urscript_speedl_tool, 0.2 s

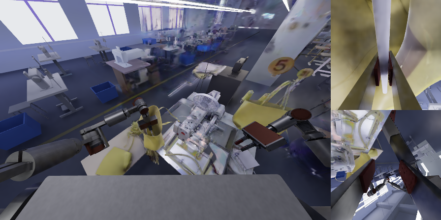R 425 522 225, -74 62 -24, -2 -38 -92, 40. L -143 720 477, 0 98 19, -91 7 -41, 9. Base. Camera 932, 0 71 70, 100 0 0

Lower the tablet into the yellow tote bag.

speedl(in_tool([0.000, 0.000, 0.000, 0.00, 0.00, 0.00]), a=5) # right
rq_move(134) # right
speedl(in_tool([-0.003, -0.001, 0.007, 0.00, 0.00, 0.00]), a=5) # left
rq_move(255) # left
set_base([0.000, 0.000, 0.00])
